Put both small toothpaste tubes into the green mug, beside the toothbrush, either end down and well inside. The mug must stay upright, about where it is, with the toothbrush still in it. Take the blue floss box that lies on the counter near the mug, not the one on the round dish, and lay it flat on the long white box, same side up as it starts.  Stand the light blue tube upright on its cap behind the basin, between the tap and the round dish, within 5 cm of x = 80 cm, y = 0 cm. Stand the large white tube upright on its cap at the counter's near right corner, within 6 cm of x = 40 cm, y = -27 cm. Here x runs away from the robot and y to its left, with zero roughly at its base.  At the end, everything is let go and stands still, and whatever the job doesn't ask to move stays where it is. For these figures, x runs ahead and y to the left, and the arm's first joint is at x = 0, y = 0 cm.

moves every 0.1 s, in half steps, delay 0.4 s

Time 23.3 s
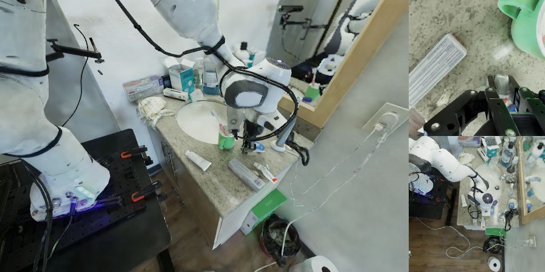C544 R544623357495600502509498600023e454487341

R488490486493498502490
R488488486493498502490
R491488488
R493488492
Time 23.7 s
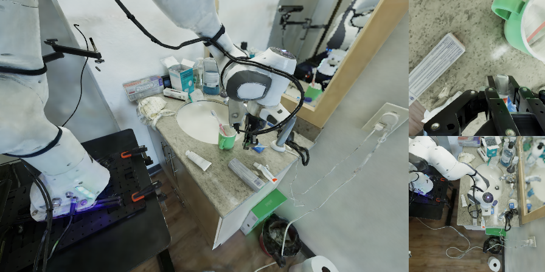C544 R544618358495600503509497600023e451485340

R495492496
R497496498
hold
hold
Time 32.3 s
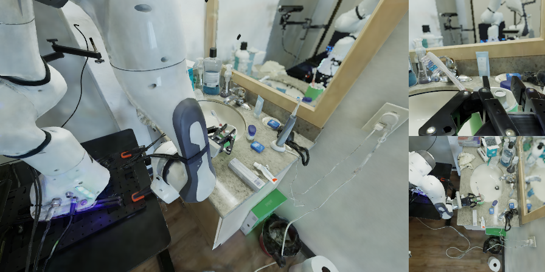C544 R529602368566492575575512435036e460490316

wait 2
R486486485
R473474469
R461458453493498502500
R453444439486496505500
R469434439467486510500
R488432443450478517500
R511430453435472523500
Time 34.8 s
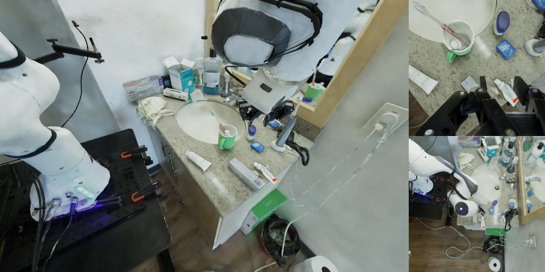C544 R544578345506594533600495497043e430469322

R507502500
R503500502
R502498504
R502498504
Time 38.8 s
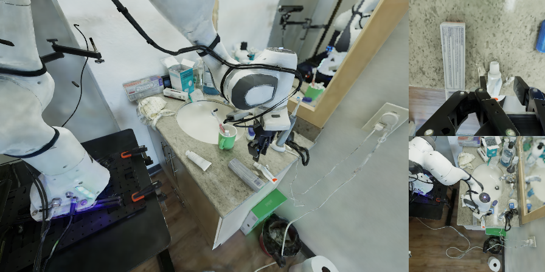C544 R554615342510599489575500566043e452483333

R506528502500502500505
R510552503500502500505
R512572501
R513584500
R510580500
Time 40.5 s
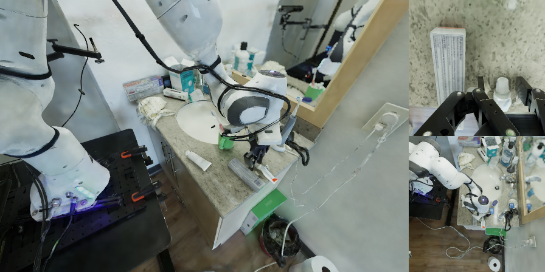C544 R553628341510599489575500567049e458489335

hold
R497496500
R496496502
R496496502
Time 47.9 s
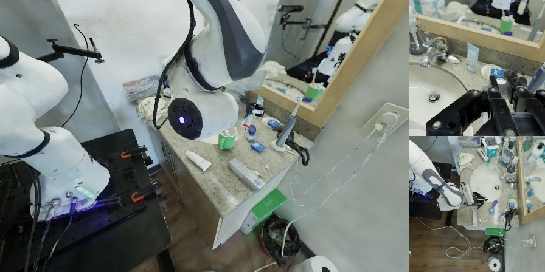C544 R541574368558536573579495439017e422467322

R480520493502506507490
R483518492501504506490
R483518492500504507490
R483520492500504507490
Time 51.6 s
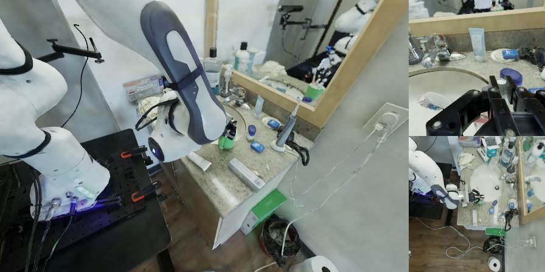C544 R532599375568528568567513427017e439473322

R503506502
R500502503
hold
hold
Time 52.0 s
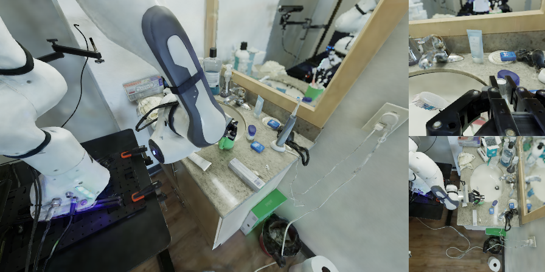C544 R533599374569526567567512427017e440474322

hold
hold
hold
hold
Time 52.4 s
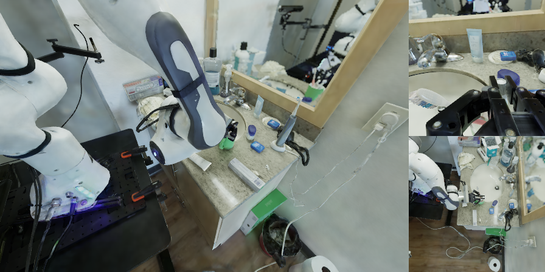C544 R534600375569526567567511427017e441475322

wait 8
R498498499499500502516
R498498499499500502516
R497500500499500502516
R497502500499500502509
R496504499
R497504500
hold
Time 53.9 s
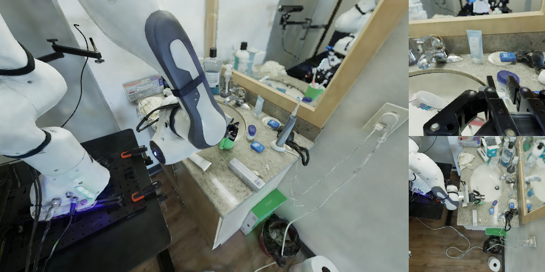C544 R534600375569526567567511427028e441475322

hold
hold
hold
hold
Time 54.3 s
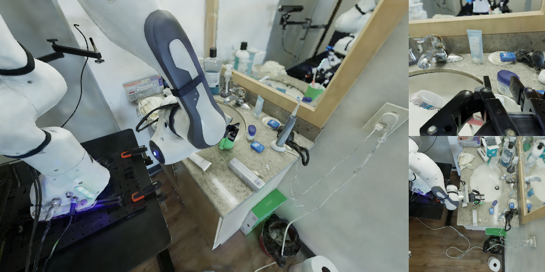C544 R533600375569526567567511427033e441474322

R492486491
R482474481
R475454466494490501500
R469440454487482498500
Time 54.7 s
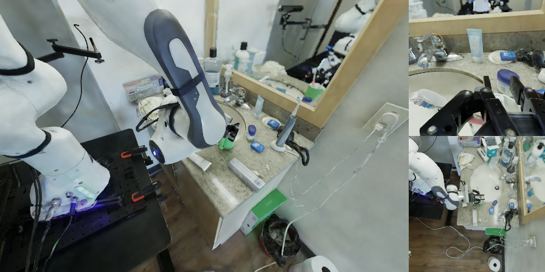C544 R533600375569526567567511427033e440474322

R486442452474462495507
R505452454462450494507
R523470463452440494511
R542488471448436493507
R553506483445434493511
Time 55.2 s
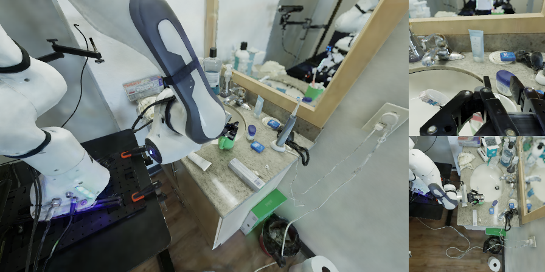C544 R531595371566529569571508430034e435471322

R558522489442434494506
R562540494441434495510
R566556500440436497506
R570568503440436500511
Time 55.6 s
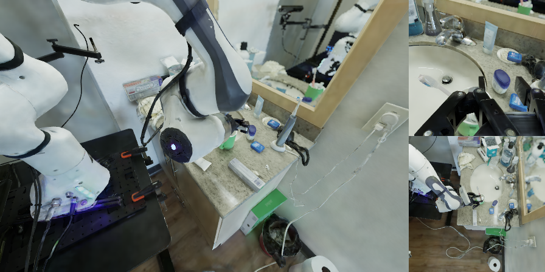C544 R533588365546545577588490453047e428469320

R572578504439436501506
R575586504438438503505
R577590501435438503500
R577598501434440505500
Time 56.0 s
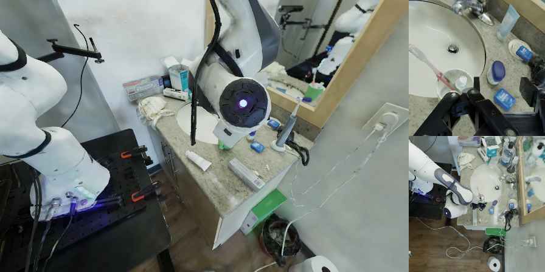C544 R540588364525567570596476489059e433470321

R578602499434440508500
R571608496437442510500
R566610490438444513500
R547610481452458514500
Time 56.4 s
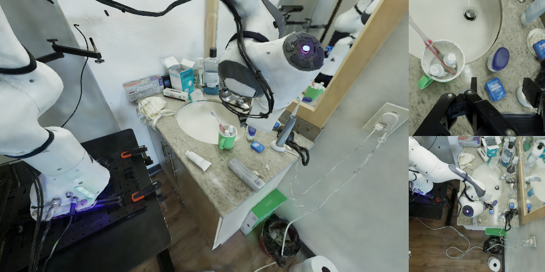C544 R549594366508587549594477526065e443476325

R532608474465472513500
R516586469478482513500
R505564464485488514500
R498544463489492512500
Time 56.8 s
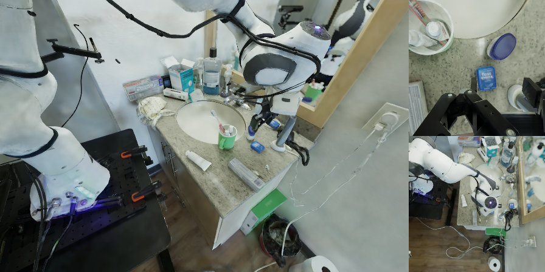C544 R559604370499598522582488556065e454486333

R494532465489494512500
R490532467490492513500
R487532468490492513500
R489532474492494511500
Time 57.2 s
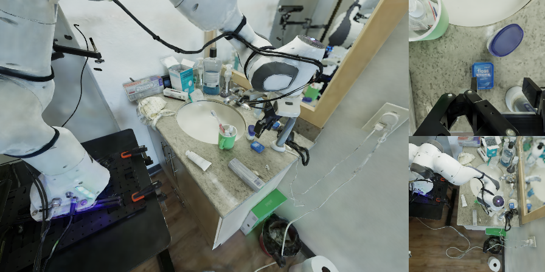C544 R563612370498599514578493562065e460493337

R495526484495496506500
R498516493
R498504499
R498496499
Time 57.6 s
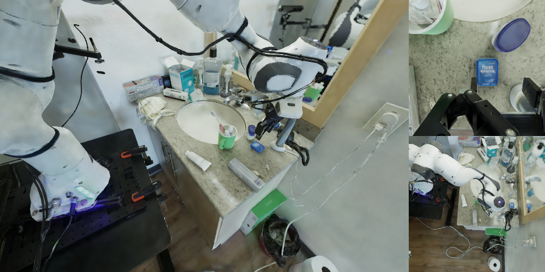C544 R563613368495599511577497563065e461494337

R498492499
R497494500
R494496501
R494496501
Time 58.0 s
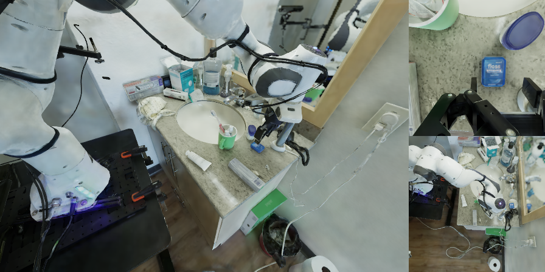C544 R562617366492599509577500564065e463496338

R494496501
R494496501
R494496501
R494496501
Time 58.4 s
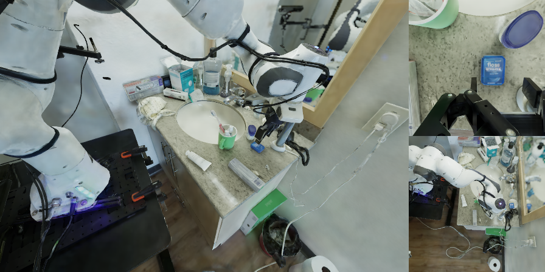C544 R563616366493599509577500564065e463496338

R494498501
R494498501
R494500501
hold
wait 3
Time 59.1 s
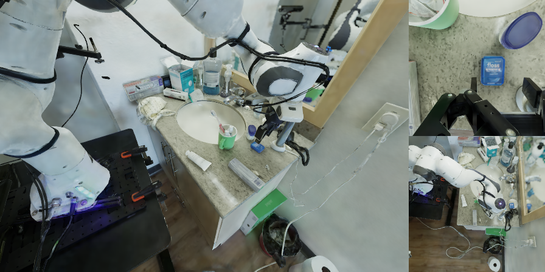C544 R562616366493599509576500564065e463496337

hold
hold
R503520502500498500500
R505538504500494500500
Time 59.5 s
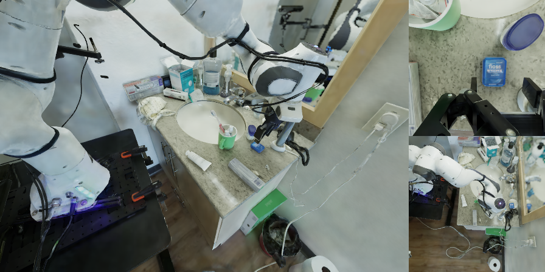C544 R562616366492599509576500565065e463496337

R505556504503494502500
R508568503505496504500
R513572502
R518568506
R518558509
R516550512
R518534513
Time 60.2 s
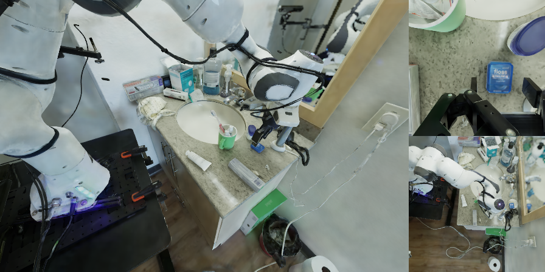C544 R560621366490599509575502567065e464497337

R519524512
R520516510
R520512510
R520512510505502496460
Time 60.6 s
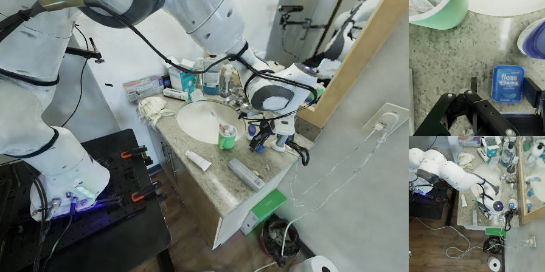C544 R559628365489599509574502567065e466500337

R518512509504500498460
R514512505501500498460
R510508503501500498460
R504500501500500500460
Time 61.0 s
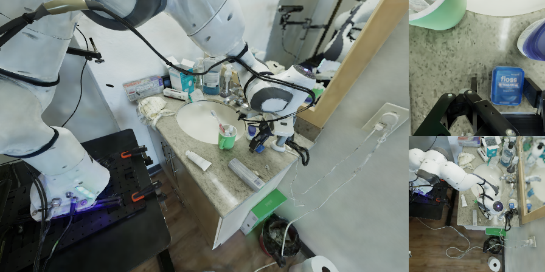C544 R559629366489599510574501567064e467501338

R501500498500500500460
R500500500500500500460
R498500499500500500460
hold
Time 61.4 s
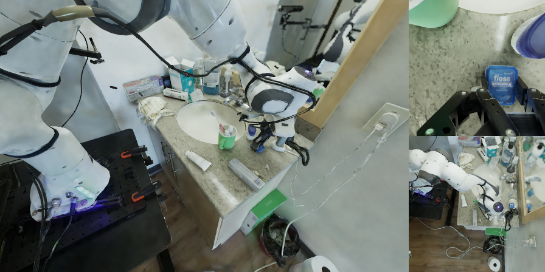C544 R561630367490599511574500567041e467503338

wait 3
R495486496
R492474491
R484450485
R476428479
R468418476
R458416473
R457438477
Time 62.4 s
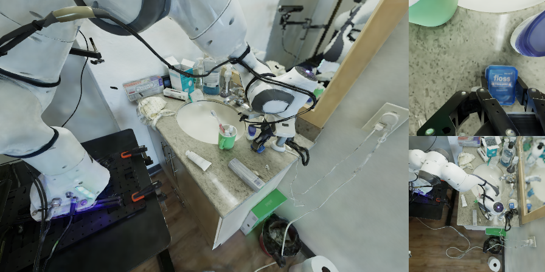C544 R561630366491599511575499567041e467502337

R459458481498500506490
R462476487498500506490
R466486489498500506490
R470488490498500506490
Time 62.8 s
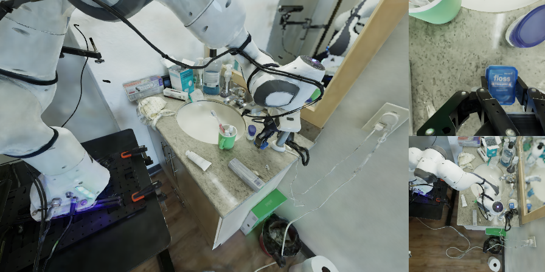C544 R562621364493599512575497566041e465498336

R472486491
R478484493
R484486495
R491492498
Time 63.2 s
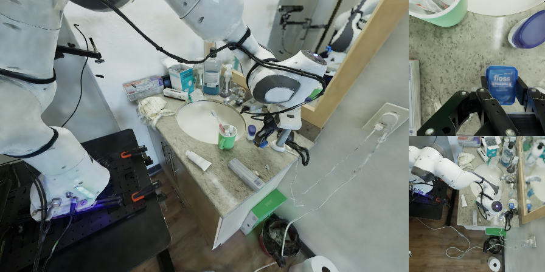C544 R560619363492599512575498566041e463495335

R496498499
hold
R502506501
R504504501
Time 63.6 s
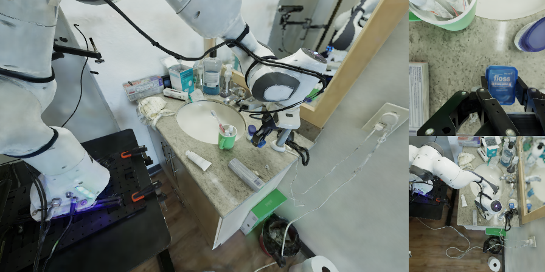C544 R557617362490599512575499566041e461493335

R506504502
R507502500
R507502500
R507502500
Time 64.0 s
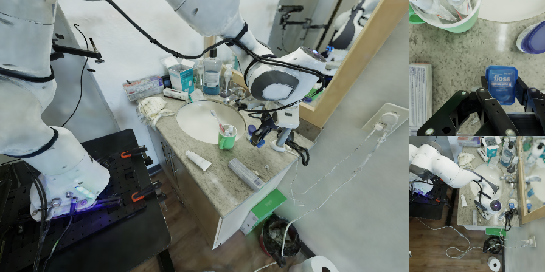C544 R556617362490599512575500566041e461493335

R506502502
R506502502
R506502502
R506502502
R506504502
R506504502
R504504501
R503504500
R502502501
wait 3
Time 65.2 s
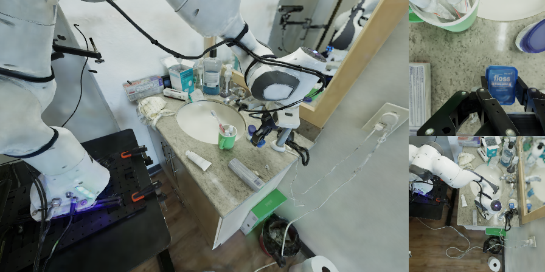C544 R557617362490599512575500566041e461493335

hold
R491486486
R481472468
R462458431498504499490
R440446397
R419456368500504500490
R404472352500506500490
R408500367
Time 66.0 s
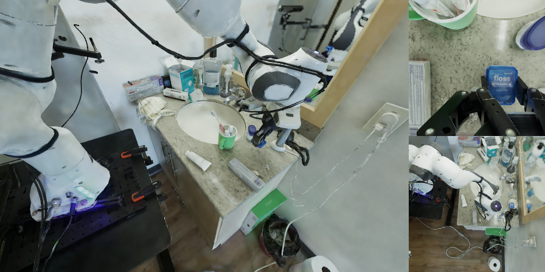C544 R558616361490599511575500566040e461492334

R413522389503504500490
R434534435
R453538469
R470534493
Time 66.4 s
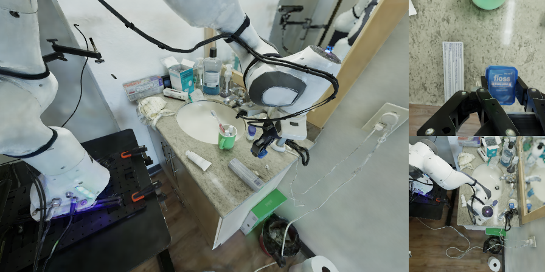C544 R551612342490599510578501563040e456486329

R480532503
R488532503
R489532504
R492524504
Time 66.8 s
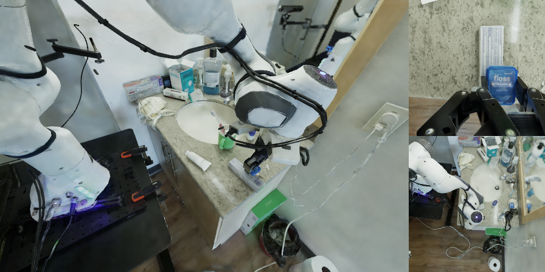C544 R543618330489599511579502561040e453484325

R492514504
R492506504
R492504504
R492504504
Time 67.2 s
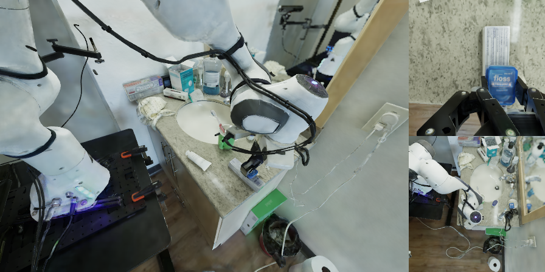C544 R542622330489599511579502561040e454484325

R492504504
R492504504
R492504504
R492504504
R492504504
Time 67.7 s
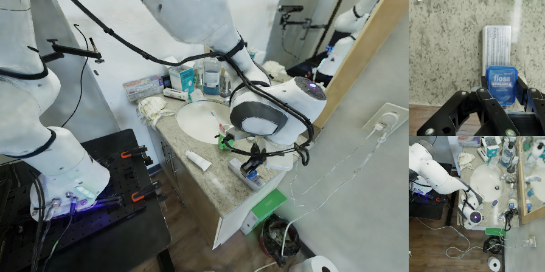C544 R542623330490599511579502561040e455485326

R492504504501500498514
R492504504501500498514
R492504504501500498514
R492502501501500498508
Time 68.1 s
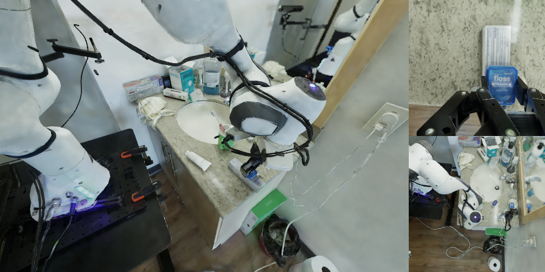C544 R542623330490599511579501562040e455485326

R496498499
R497496498
R500494497
R498492499
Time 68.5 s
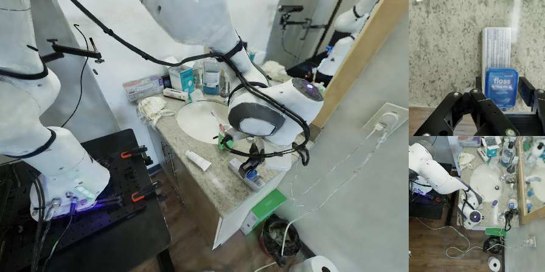C544 R542623331490599511579501562054e455485326

R497492500
R497494500
R497496500
R497476500
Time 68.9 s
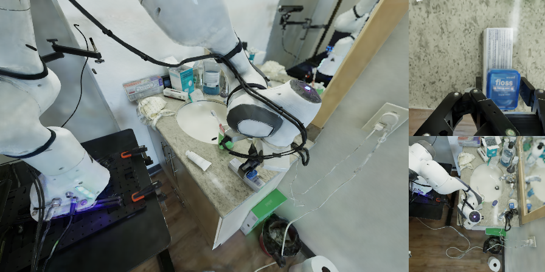C544 R542624331491599511579500562054e455485325

R497456500
R478424503508496509500
R454398508515490519500
R416404512532484534500
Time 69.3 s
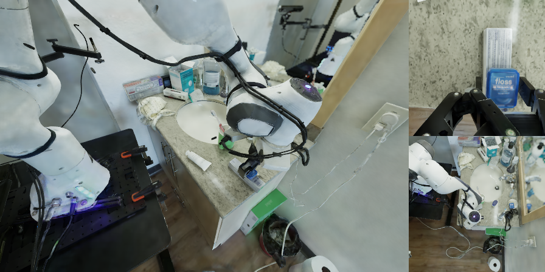C544 R542623331491599512579500562054e454484325

R388418515542478544500
R371452521550476550500
R365480523553474553500
R376516531547476548500
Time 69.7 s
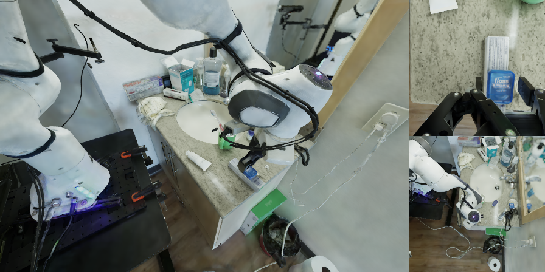C544 R538614332486598516577500564054e450481324

R389542537539480542500
R422558534524486528500
R447562530511492518500
R473544519504496511500
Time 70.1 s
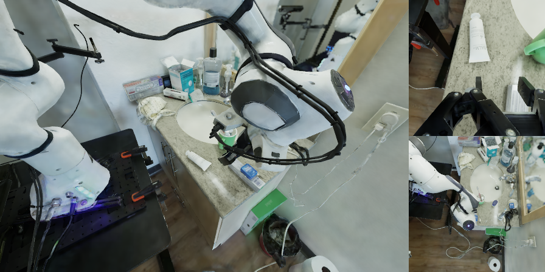C544 R517605335461585536568500573054e446478319

R491524508501498506500
R503512500
R508508496
R508508496
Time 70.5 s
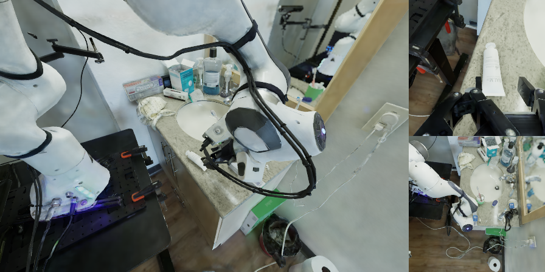C544 R504611340447573544563499578054e451481318

R508508496
R508508496
R508508496
R508508496
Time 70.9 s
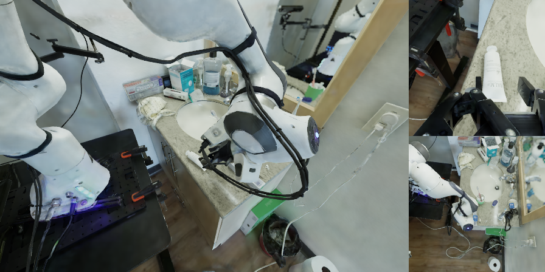C544 R503613341446572544562498579054e452482318

R508506496
R505504496
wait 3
R497498500
R496498499
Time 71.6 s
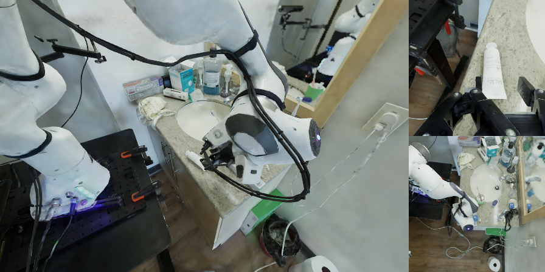C544 R504614341446572544562499578054e453483318

R497498498
R497498498
R497498498
R497498498
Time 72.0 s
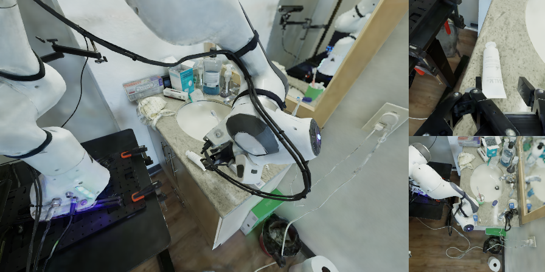C544 R504614341446572544563500578054e453483318

R496498499
R496498499
R496498499
R496498499
R496498499
R487518508500500500504
R476536515
R467556523
R467570527
R471570528
R478562529
R485550526505502496500
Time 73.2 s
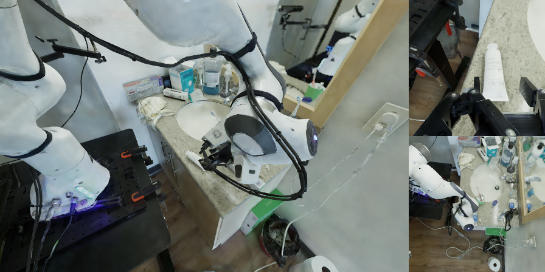C544 R502615341445572543562501578058e453483319

R491542526506502495500
R497530520506504495500
R502520517505504494500
R505514514505504494500
